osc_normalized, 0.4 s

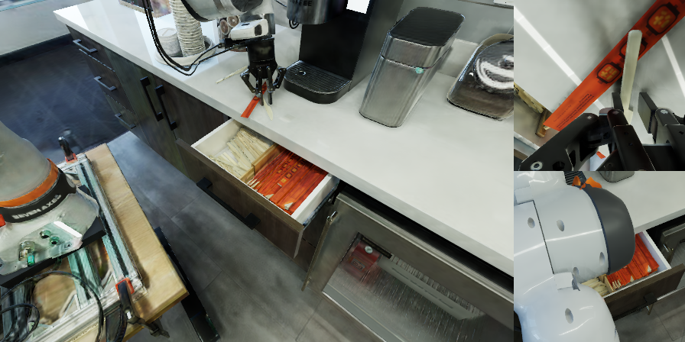R 593 -23 14, -12 -31 -94, 93 -36 0, 22. Camera 190 -531 451, 38 53 -76, 80 -60 -2

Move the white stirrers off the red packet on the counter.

[0.000, 0.003, 0.000, -0.008, 0.005, 0.000, 0.99]
